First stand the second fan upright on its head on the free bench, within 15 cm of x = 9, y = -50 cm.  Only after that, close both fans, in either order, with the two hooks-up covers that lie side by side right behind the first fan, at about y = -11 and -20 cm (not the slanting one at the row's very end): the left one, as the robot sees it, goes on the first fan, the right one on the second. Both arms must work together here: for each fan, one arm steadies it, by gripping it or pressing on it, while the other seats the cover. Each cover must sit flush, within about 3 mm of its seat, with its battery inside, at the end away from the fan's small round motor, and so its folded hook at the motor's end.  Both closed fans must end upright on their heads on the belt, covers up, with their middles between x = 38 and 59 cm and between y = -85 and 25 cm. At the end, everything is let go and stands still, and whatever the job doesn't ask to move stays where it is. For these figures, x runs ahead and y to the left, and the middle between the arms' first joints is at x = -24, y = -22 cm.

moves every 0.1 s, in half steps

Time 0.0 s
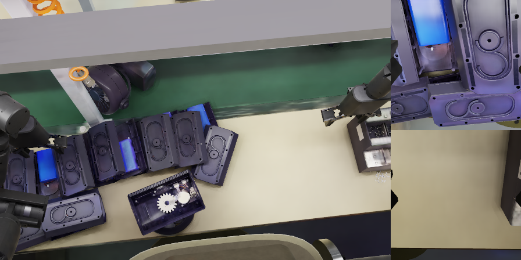C570 R600763350499600501599501511079e631726311 L396765327501600496599500512079e383730285

L515498508502494502500
L533498515505490503500
L561494527509482503500
L582492536513474504500e548496523
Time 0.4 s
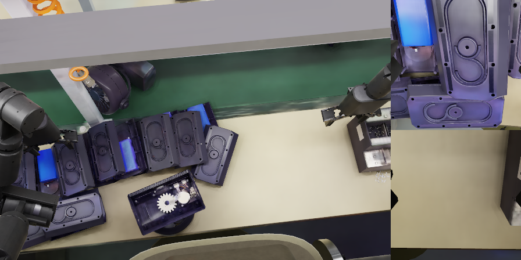C570 R600763350499600501599501511079e631726311 L405765330499600499597501524079e390730288

L595486538517472508500e556494526
L601480538520474509500
L606474535524476511500
L606472531526476512500
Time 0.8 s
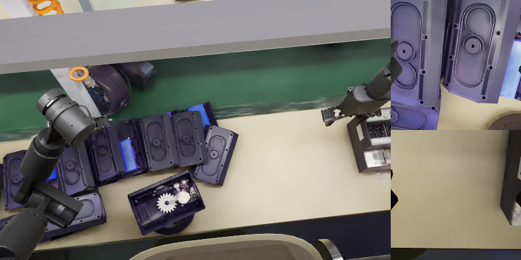C570 R600763350499600501599501511079e631726311 L425760338490599514590503545079e405729293

L601474538528478512500
L596478548532478509500e556478520
L587488568533478503500e533478517
L575496582532480499500
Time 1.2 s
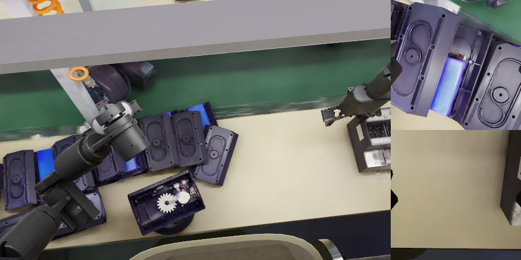C570 R600763350499600501599501511079e631726311 L444757350481593532580495560079e417726297

L564504592533480493500
L559510596533480491500
L551514600533480491500
L549514600531482491500
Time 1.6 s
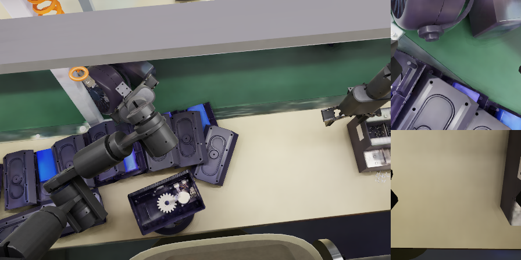C570 R600763350499600501599501511079e631726311 L455759370480584550568475569079e423725297

L542514595529484490500
L542512591529486490500
L532508568521490495500
L525506545514494498500
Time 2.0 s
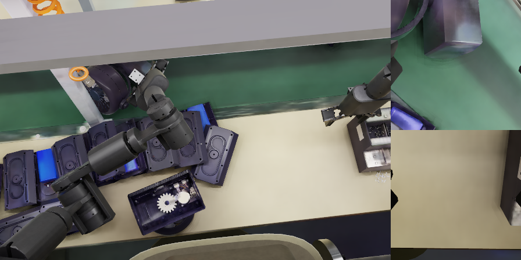C570 R600763350499600501599501511079e631726311 L462762386479576561559460570079e427724296

L513502522508498499500
L507498507
L504498501
L504498501
L504498501
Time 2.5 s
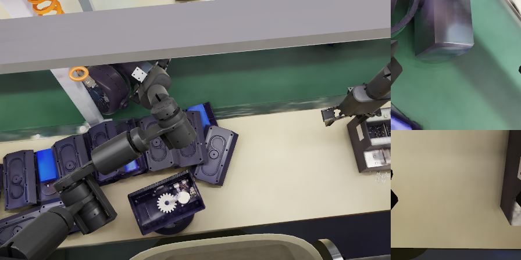C570 R600763350499600501599501511079e631726311 L463762388478575563558458570079e428724296

hold
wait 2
L497514507496498499500
L492528513494496499500
L485544524492496499500
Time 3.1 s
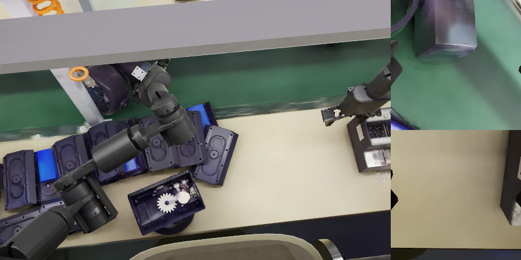C570 R600763350499600501599501511079e631726311 L462766391478576561557460571079e428723297

L483558533488496500500
L484554531492496499500
L490542528496498499500
L492538526
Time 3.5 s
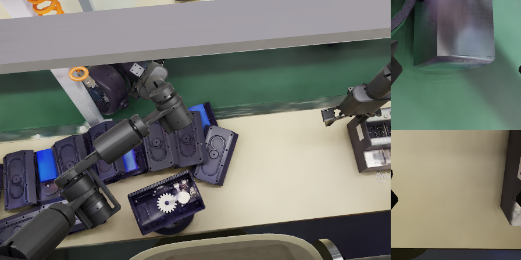C570 R600763350499600501599501511079e631726311 L458777397477580556556464575079e430720299

L490538528
L489534524
L491528522
L498516510500500500460
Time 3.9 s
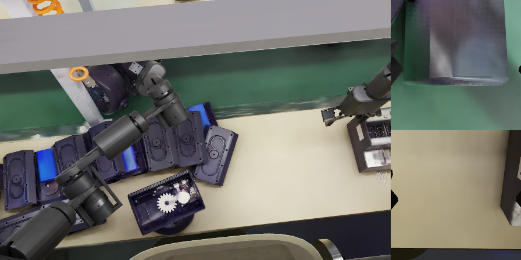C570 R600763350499600501599501511079e631726311 L456784401477580556556464575075e431718299

L500502502500500500460
L500500500500500500460
L500500500500500500460
L502500500500500500460
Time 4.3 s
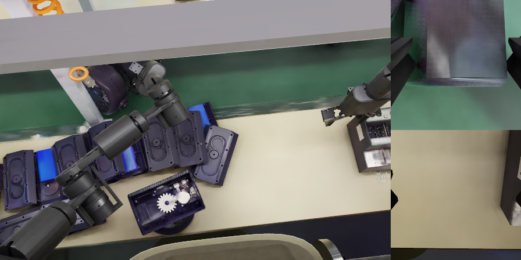C570 R600763350499600501599501511079e631726311 L456784402477580556556464575064e431718300

L502500500500500500460
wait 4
L514494498500502500490
L528488496500506500490
L542490494500518500490
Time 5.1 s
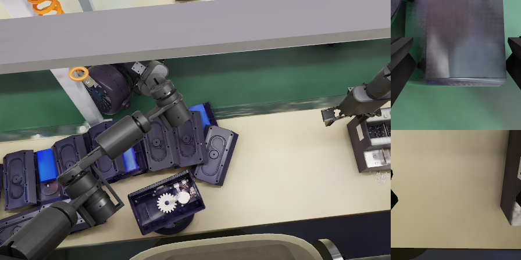C570 R600763350499600501599501511079e631726311 L460782401479580556558464573063e431718299

L550496495500526500490
L555500492500530500460
L557502491500532498460
L557504491500534498460
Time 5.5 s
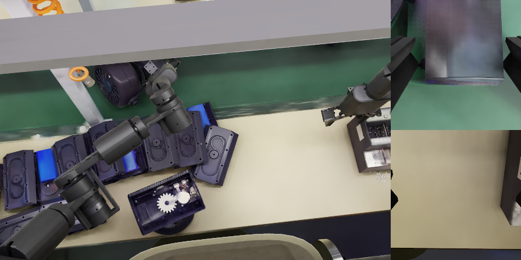C570 R600763350499600501599501511079e631726311 L472782400492580560574464557061e429720298

L557504491500532500490
L545504491500524500490
L531502493500518498490
L516500498500510498490
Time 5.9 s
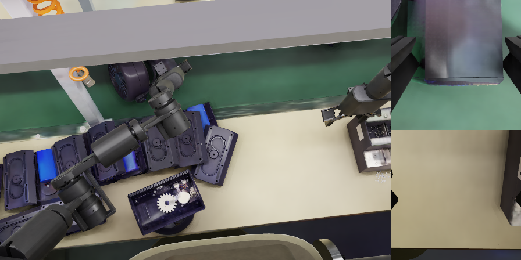C570 R600763350499600501599501511079e631726311 L480782398502580560582464544061e427722298

L504502499
hold
hold
L502500500500500500518
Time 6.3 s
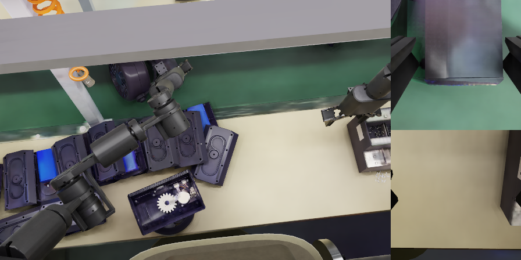C570 R600763350499600501599501511079e631726311 L480782399503580560583464543061e427722298

L502500500500500500518
L502500500500500500518
L498500500500500502509
hold
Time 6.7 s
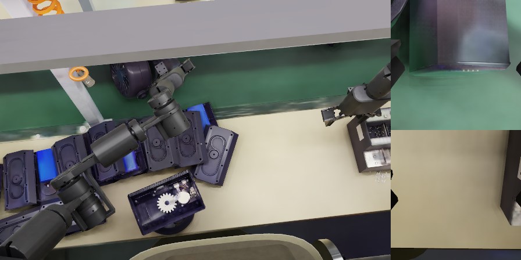C570 R600763350499600501599501511079e631726311 L481782398504580560582463544077e427722298

hold
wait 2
R483504509505500503500 L501486490
R468508515509498505500 L499474480
R439516527515496508500 L499456464504506497500
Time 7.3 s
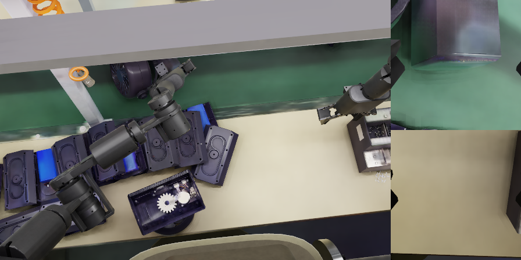C570 R596763352496600506599503513079e629727310 L481778395504579561582463543077e425724297

R417524539520496513500e490518487 L497444452505510495500
R403526543522494515500e489522483 L498466462510520488500
R402526545524492515500 L501488478518528483500e432568448
R398528546527494516500 L498506484518530483500e432572435
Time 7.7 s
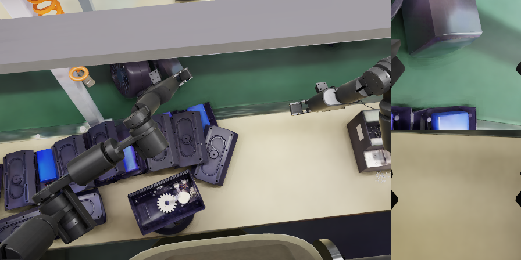C570 R576769362485596523598511518079e625733307 L482771389522572566585452524077e411734290

R397528544527494516500 L500508488518528483500
R397526542524494515500 L493510479518530485500
R395524540526496514500 L485510470518532487500
R392520536529496516500 L473510455517532489495e409528431
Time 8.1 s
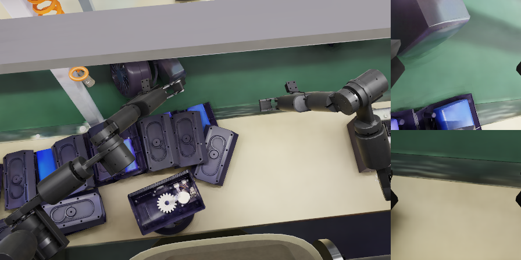C570 R556773370475589538596517524079e618740300 L481772385542560568582443500077e395741280

R392518532529496516500e476530463 L467510442517532493495e405518429
R388510525528498514500e472526464 L457510426516532496495
R388504519530498512500 L447508415516534500500
R385502513530498514500 L442510410518532501500
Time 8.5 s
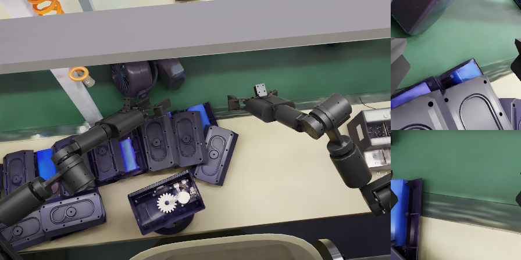C570 R530775377464573558593521530079e610747291 L471773368562549561576443468071e369738264

R386502511528498512500 L441510406521530503500e390454427
R386500511526498510500 L443512403521528505500e405448429
R385498513524498513500 L447514403521526503500
R391502512522496511500 L447512405523524505500
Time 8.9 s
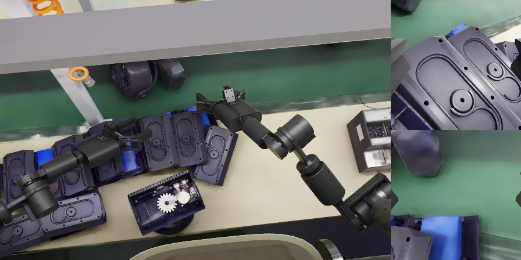C570 R506776380458558570591523536079e598751282 L460774348573541555568454443071e348726251

R395500512520496509500 L445512405525524506500
R423498509513498508500 L447512403525524506500
R446498506509498505500 L447512403527522506500
R474500504 L451512400527522506495e468454448
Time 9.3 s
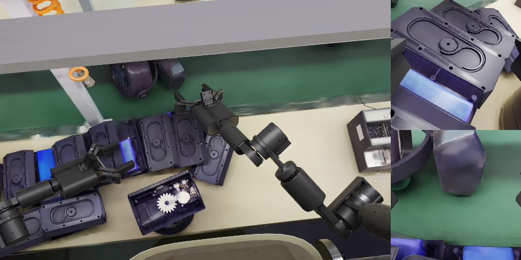C570 R492776382454549574589523539079e589751279 L449776328581533549558470424071e337711242

R492498499 L456512397525522506495
L466514394527522504495
L470514393525520502500
Re507498509 L490512390522516501500
